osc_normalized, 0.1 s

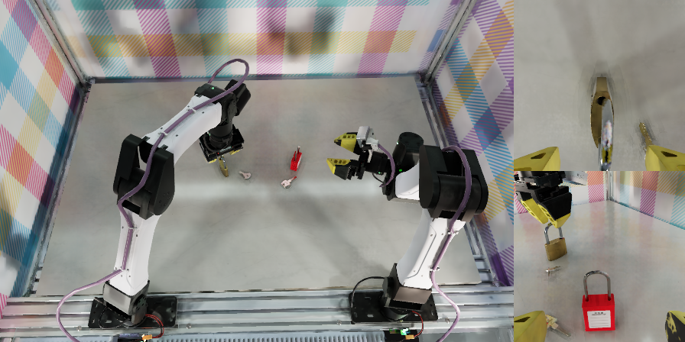R 378 -198 116, 39 92 -7, 92 -40 -4, 64. L 395 104 87, 10 6 -99, 42 -91 -1, 44. Camera -174 22 948, 51 -1 -86, -2 -100 0

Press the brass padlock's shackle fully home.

[-0.004, -0.008, 0.001, 0.000, 0.000, 0.000, -0.39, 0.000, 0.000, 0.000, 0.000, 0.000, 0.000, 0.04]
